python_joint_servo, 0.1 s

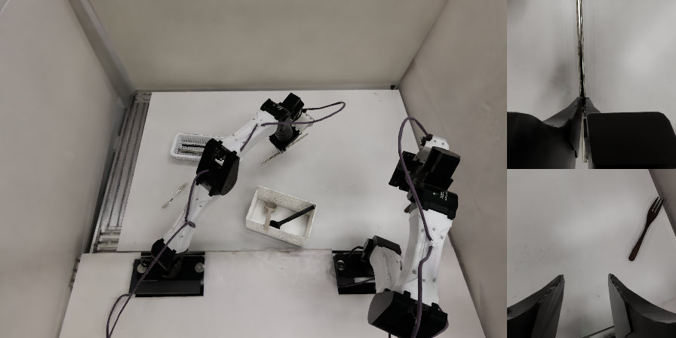R joints -26 42 47 -45 -4 -2, 205 -385 212, 69 -27 -67, -37 -93 0, 44. L joints -41 146 136 -59 5 11, 406 -60 62, 21 -30 -93, -80 -61 1, 6. Camera -173 53 951, 49 -1 -87, -2 -100 0
right.servo_j([-0.452, 0.737, 0.823, -0.780, -0.064, -0.036])
right.gripper.move(0.044)
left.servo_j([-0.711, 2.545, 2.380, -1.035, 0.094, 0.192])
left.gripper.move(0.006)

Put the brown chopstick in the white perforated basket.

right.gripper.move(0.045)
left.servo_j([-0.712, 2.529, 2.395, -1.044, 0.090, 0.192])
left.gripper.move(0.000)
